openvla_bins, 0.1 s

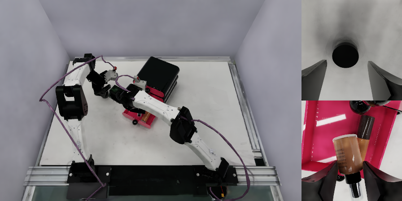R -56 43 976, 24 -1 97, 96 17 -24, 38. L -282 -60 1090, 41 40 82, 25 82 -52, 71. Camera 965, 0 -51 -86

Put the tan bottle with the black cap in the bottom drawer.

125 127 133 138 127 137 0 128 128 128 128 128 128 205
